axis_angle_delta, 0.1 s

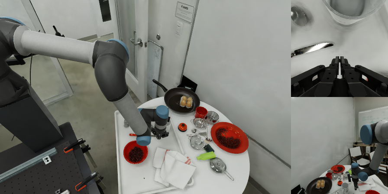R 578 -306 62, -1 1 -100, 55 -84 -1, 4. Camera 175 -684 1019, 42 56 -71, 80 -60 0

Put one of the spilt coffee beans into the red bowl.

position: -4.5 0.5 3.9; rotation: -0.06 -0.06 1.00 5.7; gripper: 0.0
